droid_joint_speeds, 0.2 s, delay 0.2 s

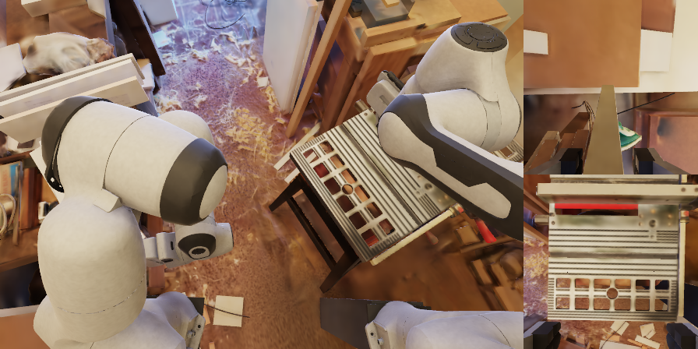R joints 7 -22 5 -146 2 123 113, 400 -215 266, -1 -1 -100, -84 -55 1, 77. L joints -23 31 2 -162 54 98 124, 139 424 45, -27 96 1, -1 -1 100, 36. Camera 72 62 852, 37 2 -93, 4 -100 0

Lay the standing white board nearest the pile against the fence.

[0.00, 0.00, 0.00, 0.00, 0.00, 0.00, 0.00, 0.00, -0.03, 0.01, 0.02, 0.00, -0.01, 0.01, 0.00, 0.52]
